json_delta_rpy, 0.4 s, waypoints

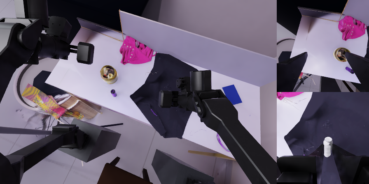R 307 -64 67, 29 34 -89, 39 -90 -22, 13. L 288 336 202, 49 9 -87, 18 -98 0, 86. Camera 99 20 627, 30 11 -95, 37 -93 0

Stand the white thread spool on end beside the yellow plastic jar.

{"right": {"position": {"x": -0.3, "y": 31.7, "z": 21.3}, "rotation": {"roll": 8.1, "pitch": -23.3, "yaw": 10.7}, "grip": 0.00}, "left": {"position": {"x": 0.2, "y": -0.1, "z": -0.1}, "rotation": {"roll": 0.1, "pitch": -0.1, "yaw": 0.0}}}
